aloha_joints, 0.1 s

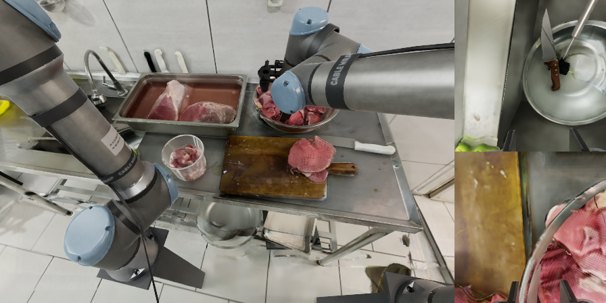R joints -40 -107 -101 -56 89 -41, 491 -14 398, 8 7 -99, 100 0 8, 40. L joints -30 -104 -96 -82 88 319, 380 765 424, -7 -19 -98, 98 19 -10, 51. Camera -51 21 919, 56 19 -81, 20 -98 -10
[-0.519, -1.819, -1.670, -1.424, 1.533, 5.563, 0.58, -0.699, -1.868, -1.757, -0.982, 1.558, -0.714, 0.45]

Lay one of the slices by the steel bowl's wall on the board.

[-0.519, -1.819, -1.670, -1.424, 1.533, 5.563, 0.59, -0.856, -1.933, -1.717, -1.026, 1.566, -0.460, 0.46]
